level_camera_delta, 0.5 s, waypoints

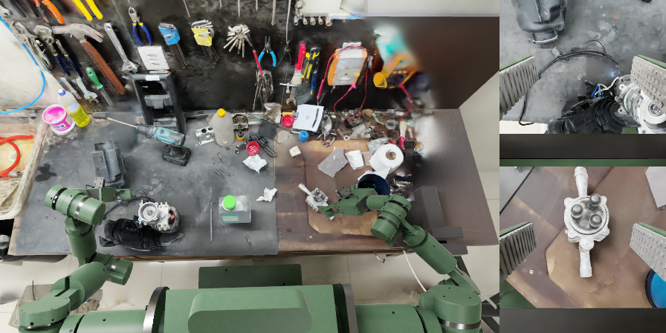R 274 1189 330, -35 89 28, 77 11 63, 85. L -448 1070 318, 0 95 30, 100 -1 5, 85. Camera 1296, -1 93 36, 100 1 0

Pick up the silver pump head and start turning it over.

R498517514494488506500
